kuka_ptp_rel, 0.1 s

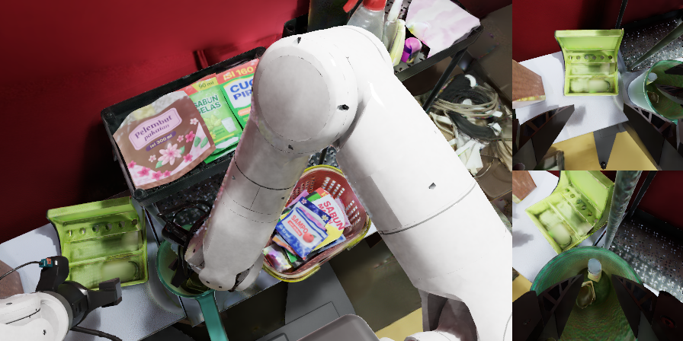R joints -164 98 122 -112 151 -18 -31, 317 52 103, 38 26 -89, 57 -82 0, 45. L joints 130 57 -86 -137 -136 -8 18, 305 236 180, 33 -9 -94, -26 -96 0, 89. Camera 102 -2 907, 36 -17 -92, -42 -91 0

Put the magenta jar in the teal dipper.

R: PTP_REL {A1 5.30, A2 -1.49, A3 1.85, A4 -3.63, A5 3.40, A6 2.55, A7 0.68}
R: GRIP(46.0)
L: GRIP(89.8)
